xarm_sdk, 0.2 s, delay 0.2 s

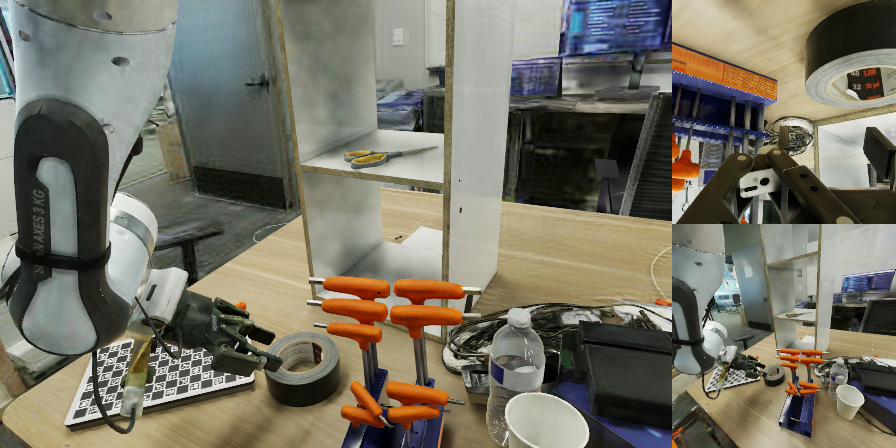R 479 63 119, 59 -48 -65, 63 77 -1, 60. Camera 127 -336 553, 73 54 -41, 56 -83 -9
arm.set_servo_cartesian([479.2, 63.3, 119.2, -179.4, 49.5, 141.3])
arm.set_gripper_position(576)

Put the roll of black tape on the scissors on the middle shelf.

arm.set_servo_cartesian([484.1, 60.3, 115.7, -180.3, 50.0, 140.2])
arm.set_gripper_position(581)
